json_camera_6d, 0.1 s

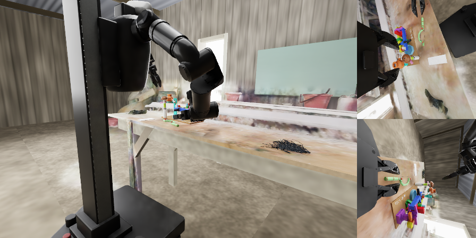R -7 -9 1150, -47 10 88, 87 -8 48, 32. L -152 -248 1381, 36 86 37, -46 -18 87, 69. Camera 258, 0 -98 -18
{"right": {"position": [-0.007, -0.009, 1.150], "rotation": [-0.122, -0.991, 0.052, 0.875, -0.083, 0.478], "gripper": 0.032}, "left": {"position": [-0.152, -0.248, 1.381], "rotation": [-0.815, 0.478, -0.329, -0.457, -0.180, 0.871], "gripper": 0.069}}

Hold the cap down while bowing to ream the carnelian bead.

{"right": {"position": [-0.004, -0.020, 1.142], "rotation": [-0.124, -0.991, 0.053, 0.875, -0.084, 0.477], "gripper": 0.032}, "left": {"position": [-0.152, -0.248, 1.381], "rotation": [-0.814, 0.478, -0.329, -0.458, -0.180, 0.871], "gripper": 0.069}}
